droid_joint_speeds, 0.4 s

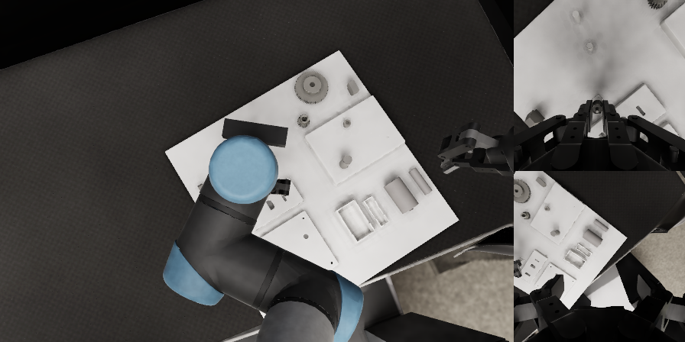R joints -203 -116 117 -89 -90 17, 328 -244 299, -2 1 -100, -64 -76 0, 85. L joints -224 -75 124 -146 -88 -16, 453 8 48, 10 -5 -99, -46 -89 0, 12. Camera 317 44 833, 19 -7 -98, -32 -95 0

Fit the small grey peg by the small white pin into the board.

[0.00, 0.00, 0.00, 0.00, 0.00, 0.00, 0.00, 0.01, 0.04, -0.06, 0.10, -0.02, 0.01, 1.00]
